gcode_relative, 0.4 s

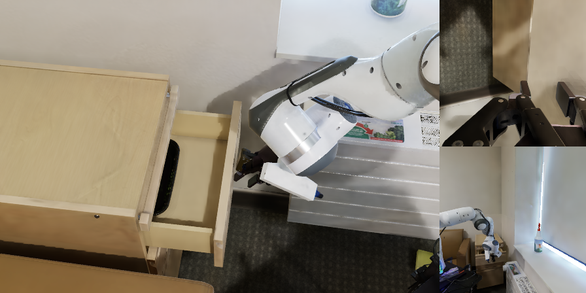R 634 -21 -141, 37 41 -84, 57 61 55, 38. Camera 80 453 978, 48 -35 -80, -59 -81 0

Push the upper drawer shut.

G91 G1 X46.0 Y49.3 Z-0.7 A0.9 B-0.8 C0.2 S38.0
